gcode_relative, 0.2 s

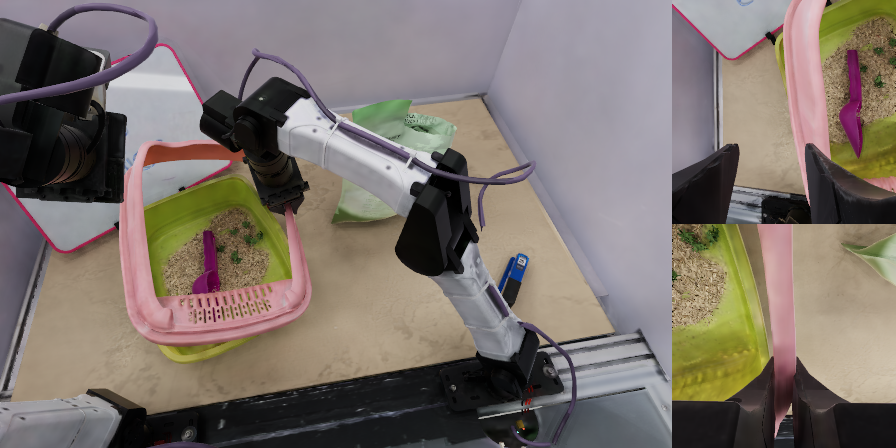R 317 15 175, 35 -6 -93, 17 -98 13, 8. L 247 255 366, 70 21 -68, 0 -96 -30, 50. Camera -124 1 749, 56 -9 -82, -16 -99 0

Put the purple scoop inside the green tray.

T1 G91 G1 X0.0 Y-0.4 Z0.2 A0.0 B-0.2 C-0.1 S0.0
